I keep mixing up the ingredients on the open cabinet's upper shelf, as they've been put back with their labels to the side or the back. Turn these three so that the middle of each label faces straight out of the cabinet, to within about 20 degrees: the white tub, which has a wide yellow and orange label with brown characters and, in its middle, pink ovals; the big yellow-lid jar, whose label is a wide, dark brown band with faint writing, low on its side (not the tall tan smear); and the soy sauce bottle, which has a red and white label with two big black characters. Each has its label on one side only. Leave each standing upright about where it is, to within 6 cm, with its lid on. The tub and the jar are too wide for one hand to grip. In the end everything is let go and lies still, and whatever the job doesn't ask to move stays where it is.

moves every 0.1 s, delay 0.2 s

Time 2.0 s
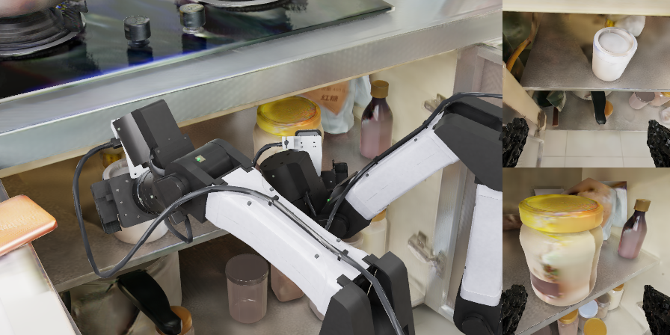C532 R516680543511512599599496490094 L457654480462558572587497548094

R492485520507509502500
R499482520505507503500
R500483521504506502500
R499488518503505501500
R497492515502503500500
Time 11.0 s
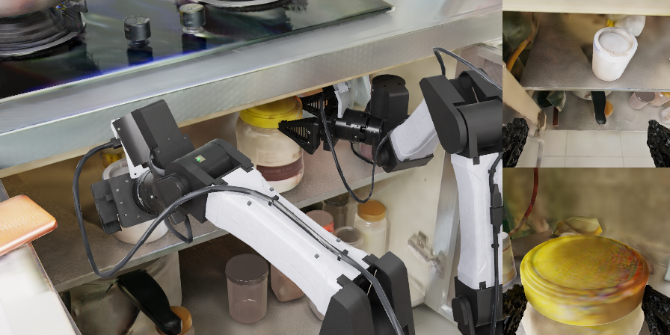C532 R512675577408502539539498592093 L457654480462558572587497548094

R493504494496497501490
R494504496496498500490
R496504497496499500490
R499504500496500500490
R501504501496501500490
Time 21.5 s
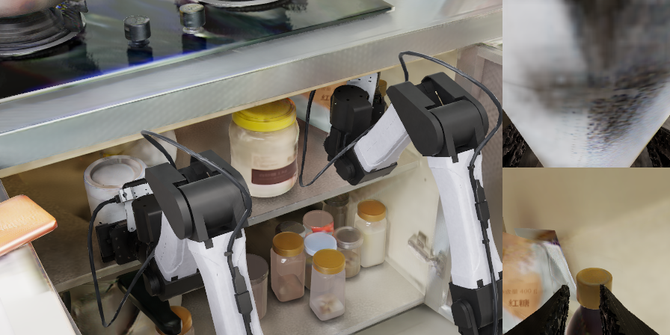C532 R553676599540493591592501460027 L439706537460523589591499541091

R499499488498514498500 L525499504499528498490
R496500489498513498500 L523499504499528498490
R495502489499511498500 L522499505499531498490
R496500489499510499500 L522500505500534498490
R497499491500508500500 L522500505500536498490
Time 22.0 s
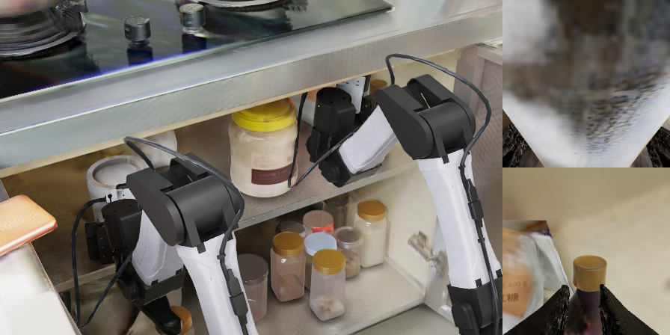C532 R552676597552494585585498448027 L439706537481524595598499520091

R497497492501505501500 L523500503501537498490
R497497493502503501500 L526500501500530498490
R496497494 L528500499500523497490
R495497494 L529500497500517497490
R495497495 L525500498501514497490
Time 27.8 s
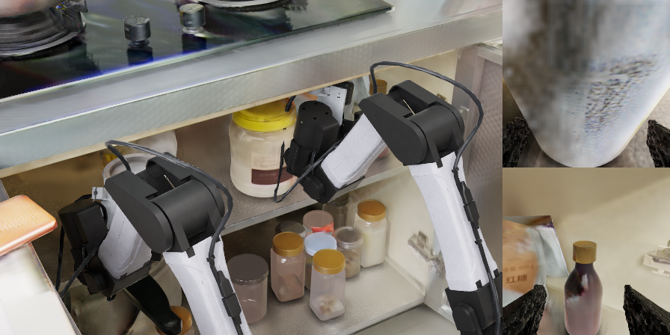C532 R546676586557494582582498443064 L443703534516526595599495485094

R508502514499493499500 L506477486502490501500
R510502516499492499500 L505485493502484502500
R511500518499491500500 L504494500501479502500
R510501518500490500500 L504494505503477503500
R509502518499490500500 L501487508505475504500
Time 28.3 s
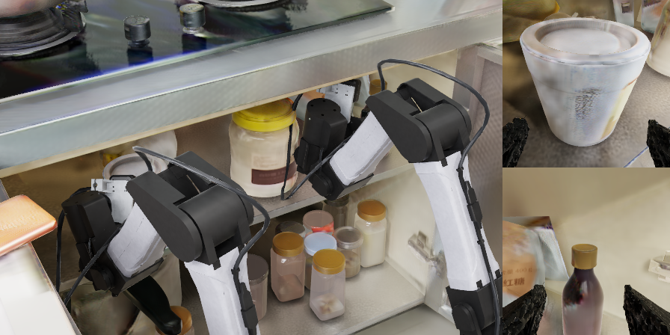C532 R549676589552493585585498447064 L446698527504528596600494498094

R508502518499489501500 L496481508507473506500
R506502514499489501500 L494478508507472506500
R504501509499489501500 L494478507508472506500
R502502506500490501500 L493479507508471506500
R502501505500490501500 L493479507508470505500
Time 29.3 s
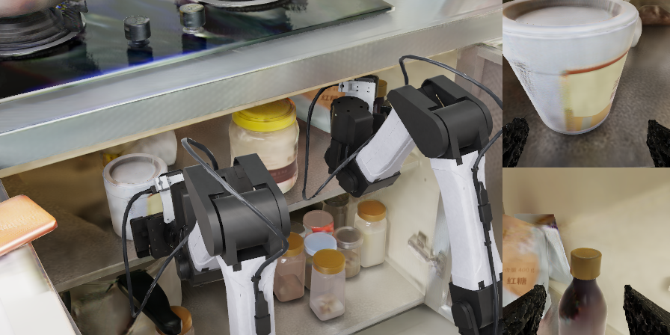C532 R554676593535494594594496465064 L457700530452532582586501551094

R503499503500490503500 L492485512507469503500
R503497503501490503500 L493494510504470502500
R502498503501491503500 L494499508503470501500
R501500504500493502500 L495500507503470501500
R502500504500495502500 L496501508502470501500
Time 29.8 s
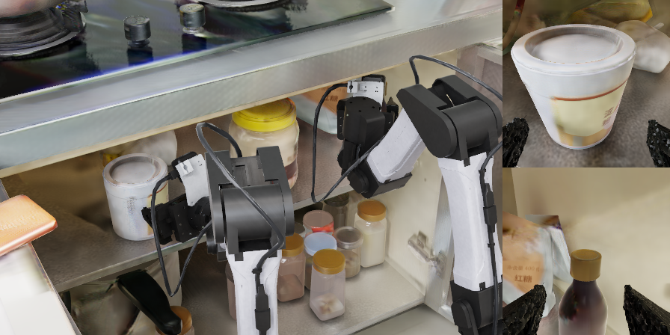C532 R554677593526495596597496474064 L459694534428526564566500575094

R502498503501497503500 L497503507501470501500
R503499503501498503500 L498505506501471501500
R504499503500498503500 L498507505500471501500
R503499502 L499510504498471501500
R503500504 L494513501497479502500
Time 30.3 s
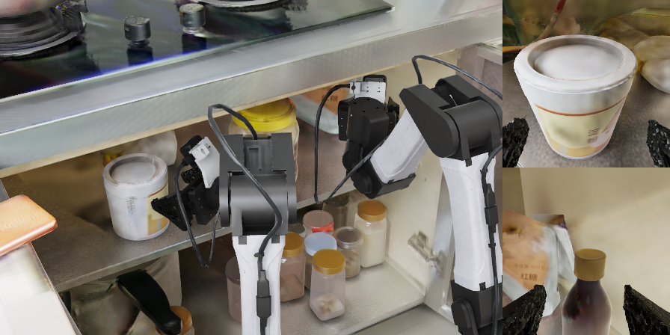C532 R554677594522495597597498478064 L459692540411524539539497592094

R501501506 L489517495496486503500
R501502508 L487528491495492503500
R501501509 L489531497496494503500
R500500510 L488534499497495503500
R499499509 L489529499498496503500
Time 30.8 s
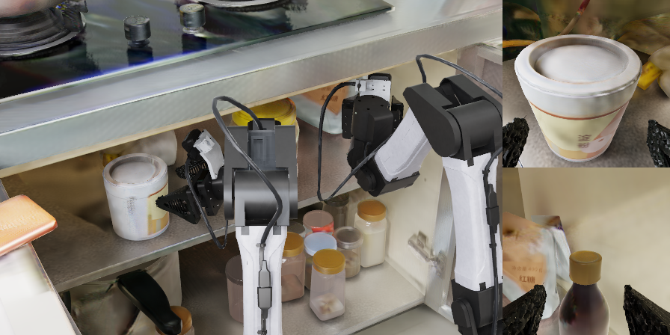C532 R556677594521495598598499479064 L459693541407525526526497596094

R498499509 L490525499499496503500
R498501509 L492521500500496502500
R498501510 L492521501500497502500
R499502510 L492523500499497502500
R499503510 L492523500499497503500
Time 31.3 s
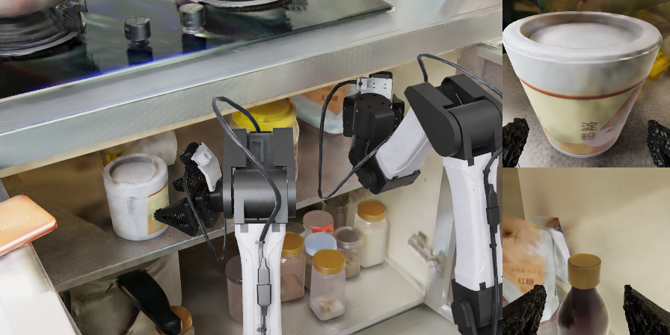C532 R556676595521495598598499479064 L458699541406525525525498597094

R498505510 L492524500499497502500
R498506509 L493523500498497502500
R497506509 L493519500498497502500
R498507508 L493516499499497502500
R498507508 L493515499499497502500
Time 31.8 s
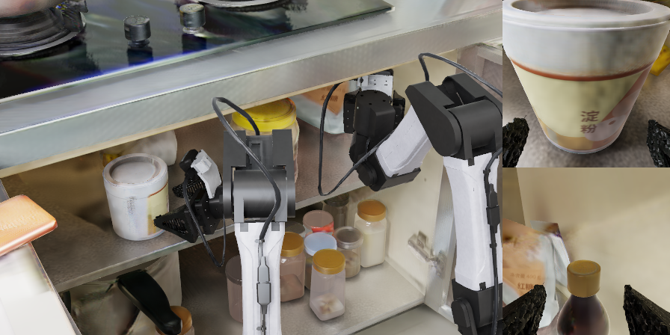C532 R556675596521494598598500479064 L457703541406525525525498597094

R499508506 L493515499499497502500
R499507504 L493515499498497502500
R500504502 L494512499498497502500
L497506499499498502500
hold
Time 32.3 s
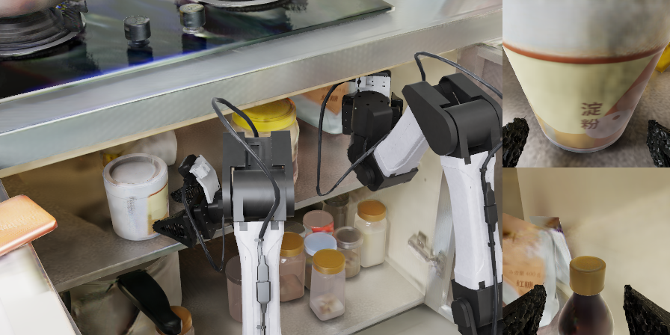C532 R556677598521496598598499479064 L456707541406525523523499597094

L500496501
L500497501
hold
hold
hold
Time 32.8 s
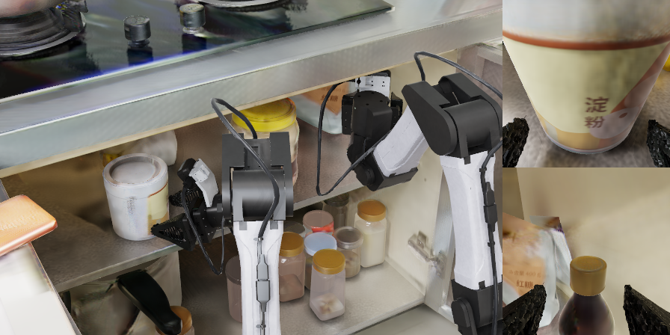C532 R556677598521495598598499479064 L455706541405523522522499598094

R503499508 L497501502
R506499517 L493502502
R507500521 L490503503
R505502520 L488503504
R500504513499498499485 L489504504
R497504508499498499485 L492504505
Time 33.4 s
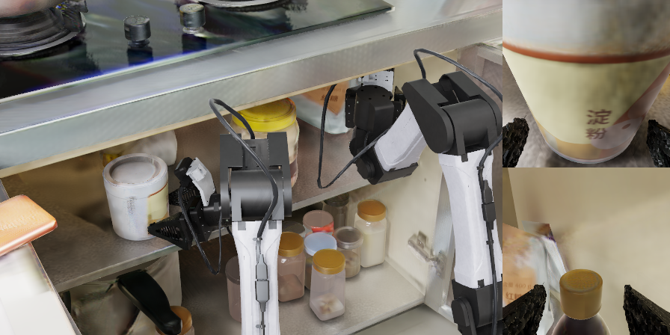C532 R558676603523494597597500477064 L453706541405522521521499598094

R496503503499498499469 L493503505
R497502501499499499476 L493504505
R497501501499499499488 L493504504
R498501500499499499493 L493504504
R498501500499499499493 L493504504
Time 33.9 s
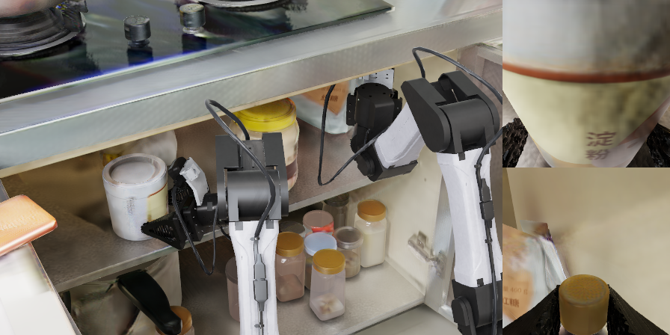C532 R559676606522494597597500477034 L451706542405522521521499598094

R498501500499499500492 L493504504
R498501500 L493503504500501499491
R498501500 L493503504500501499491
R498501500 L494503504500501498486
R498501500 L495503503500501498487
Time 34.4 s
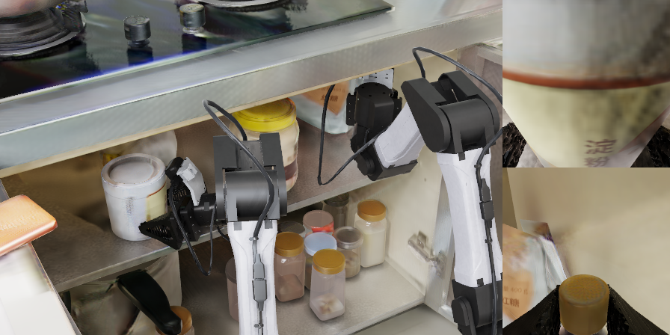C532 R558676606522494597597499478034 L449706542405522521521499598092

R499501500 L495502503500507498488
L495502502500512498490
L496501500500519498490
L497500499499525498490
L497499500499529498490
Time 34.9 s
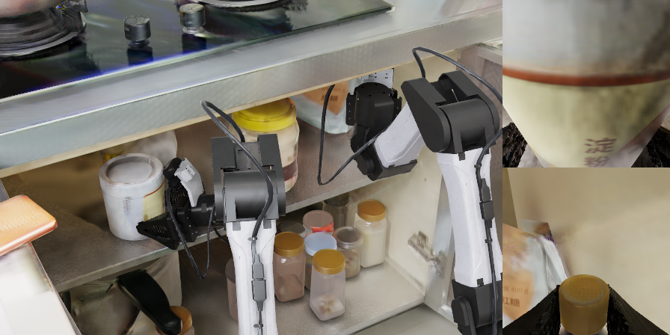C532 R558676606522495597598499478034 L448706541406521527527499596091

L499499503499531498490
L501499504499532498490
L503499505499533498490
L506499506499534498490
L509499507499535499490
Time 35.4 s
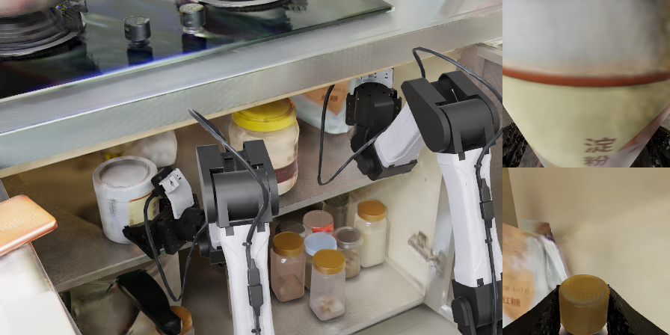C532 R558676606522495597598499478034 L445706538417522552553499585090

L512499507499536499490
L515499507499537499490
L516499506499537499490
L519499506498537498490
L520499505498538498490
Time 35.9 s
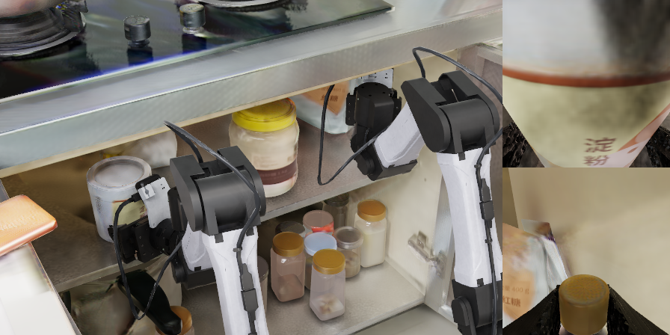C532 R558676606522495597598499478034 L441706537438522575577499564090

L522499505498538498490
L524499504499539499490
L526499504499539499490
L525499505498539498490
L524499506498539498490
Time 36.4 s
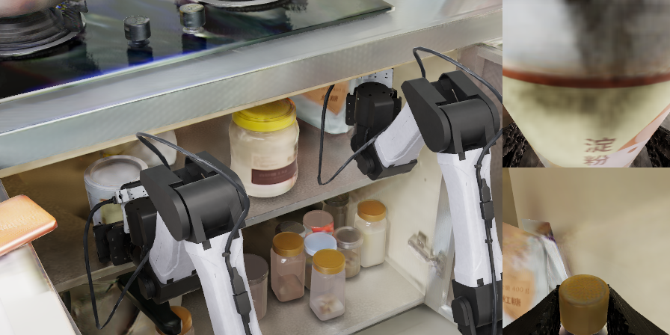C532 R558676606522495598598499478034 L439706537465523591593499536090

L524499506499539498490
L525500506500540498490
L528500506500533498490
L529500504500525498490
L529500502501518497490
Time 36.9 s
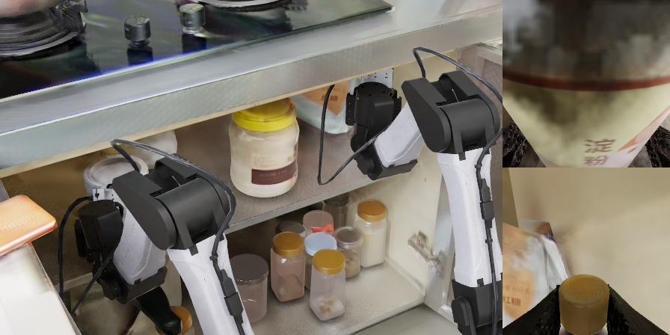C532 R558676606522495598598499478034 L437706538495525597600500505090

L526499502501515497490
L522499502501513498490
L521499502501512498490
L518499502501510498490
L515499502501508498490
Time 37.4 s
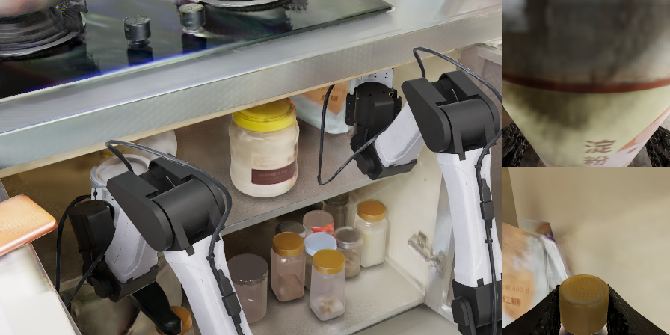C532 R558676606522495598598499478034 L440706538504525597600499497090

L511499502500506498490
L508499502500504498490
L506499502
L504499502
L501499501
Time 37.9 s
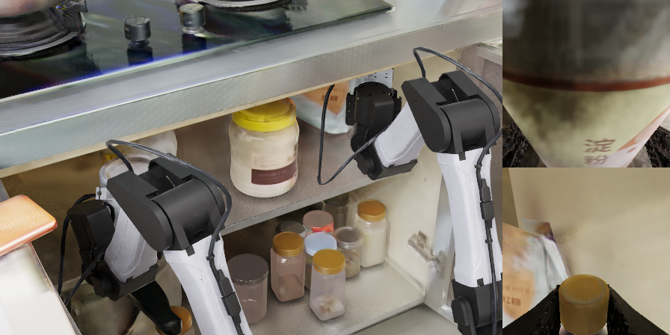C532 R558676606522495598598499478034 L443706538510524596599499490090

hold
hold
hold
R500498499 L499499500500499499514
R500495499 L499499500500499499505
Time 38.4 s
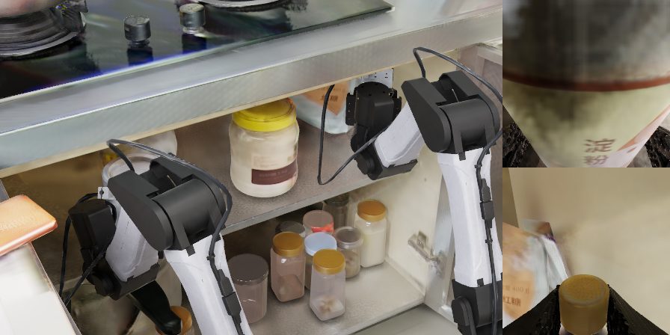C532 R558676606522495598598499478034 L444706538511524596599498489090

R498494496500503500490 L498489489
R496493493501507499490 L495478479
R497492492501510499490 L495470470
R494494488501514500490 L498464460503497503500
R493496486501516499490 L498465457504494504500
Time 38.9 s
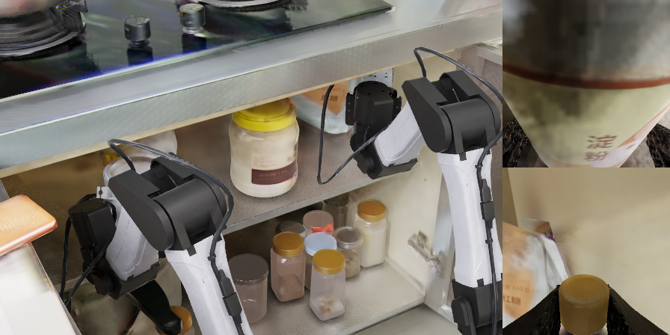C532 R558676606523496597597499477034 L445705537513525596599494488093

R493497486502517499490 L500473459504492504500
R497497490502514499490 L497482472503493504500
R498496491502515499490 L494486475507491504500
R498496491503516499490 L491487476510489505500
R496496490503516499490 L490485474512487506500
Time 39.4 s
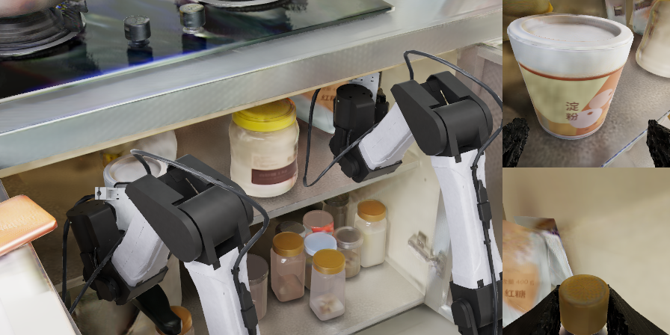C532 R555676600536497593593498464034 L448697524511523597599492491093

R496496491503514499490 L487478479513488508500
R497497490503514500490 L484473486511489510500
R497497491503514500490 L483474490509490510500
R497497490503514500490 L484478492507491509500
R496498490503514501490 L485481491506491509500
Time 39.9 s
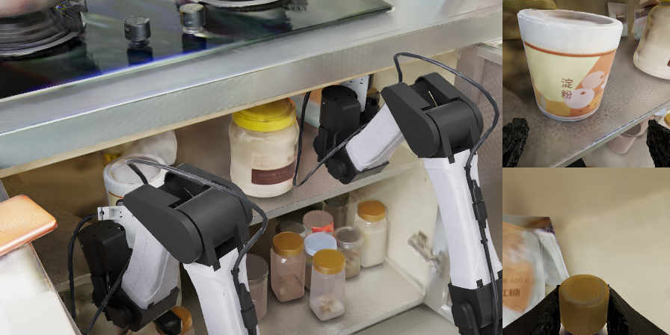C532 R553676597548496588588496452034 L449698519506517598599490495093

R496498490504513501490 L486484491505492508500
R497499492504510501490 L486485491504492508500
R498500494504507501490 L487486493503493507500
R498500496503506501490 L492490496503495506500
R498500497503505501490 L496497498501498503500
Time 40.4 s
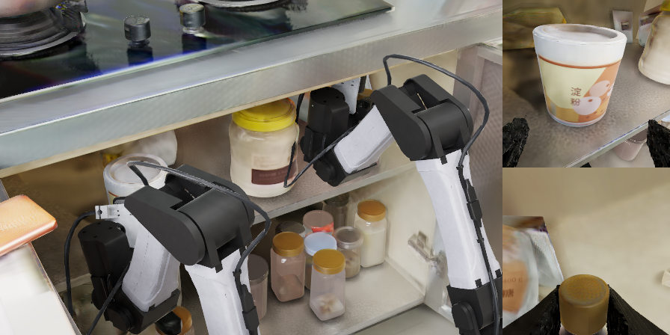C532 R552676595556495583583496444034 L446695518500513599600494500093

R498500498502504501490 L499502499
R497500498502504500490 L499503500
R497500498502504500490 L500503500
R498500499502503501490 L500502500
L500502500
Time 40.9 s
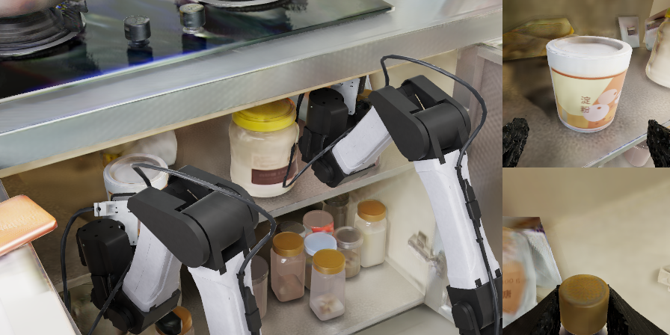C532 R552676595558495581581497441034 L445693517498511599600497503093

L501502500
L501502501
R498500500 L501502501
L501502501
L501502501
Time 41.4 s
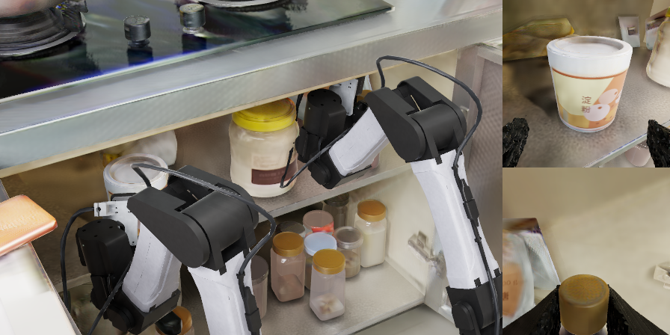C532 R552676594560494580580498439034 L445693517498511599600498503093

L501502501
hold
hold
hold
hold
R499500500500499500531
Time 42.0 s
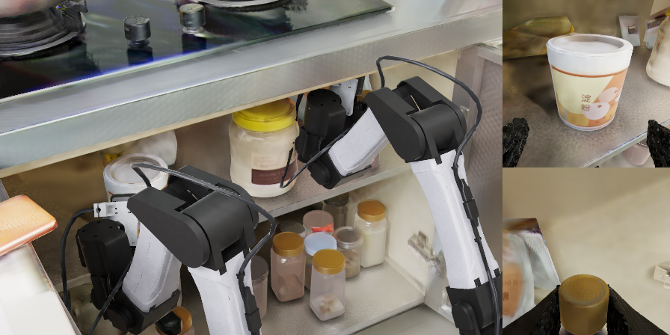C532 R552676594560494580580498439034 L445694517498512599600497503093

R500500501500500500531
R500500501500500500520
R502500501
R503498501
R502498501
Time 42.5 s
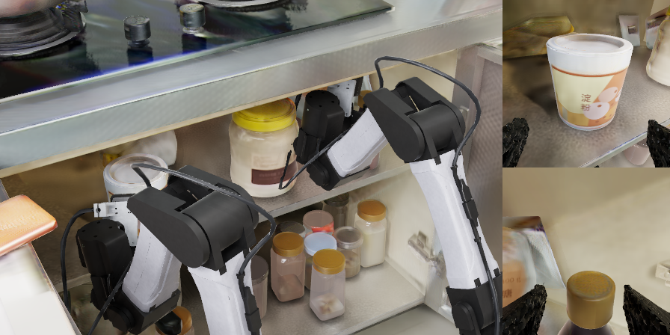C532 R551677594560494580580498440064 L445694517498512599600497503093

R502498501
R502498501
R497498493500499500500
R491498485500498500500
R487498475500490500500
R484497465501483500500
R491488469503477502500
R496478478507473506500
R501477487507471508500
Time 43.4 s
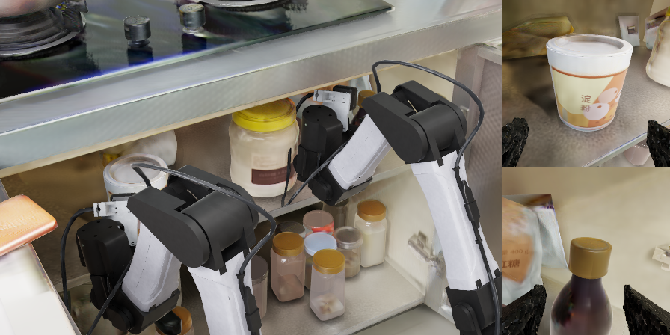C532 R548682586549497587586489451064 L445693517498512599600497502093

R501481492506470507500
R505485496505470506500
R503486496504469505500
R501487495504468505500
R499486494504467505500
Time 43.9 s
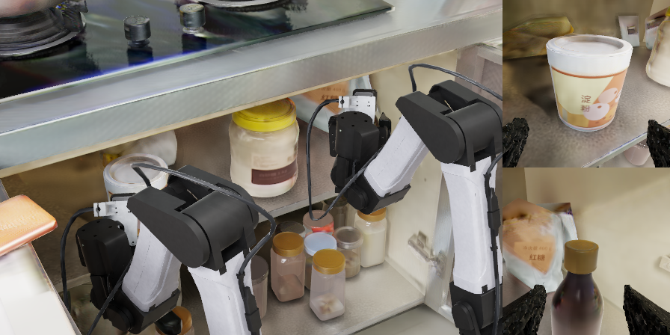C532 R551680583519498598598494481064 L445693517498512599600497502093

R499486494504467504500
R498487492504467504500
R497486492504466504500
R496485490504465504500
R495483490505465503500
